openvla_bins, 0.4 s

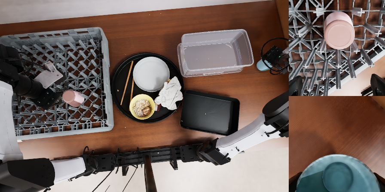R 620 -177 751, 35 -27 90, 77 63 -11, 74. L -353 -2 593, 0 20 98, 78 61 -12, 77. Camera 778, 0 -19 -98

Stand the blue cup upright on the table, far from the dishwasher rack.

128 128 128 128 128 129 255 128 128 128 128 128 128 209
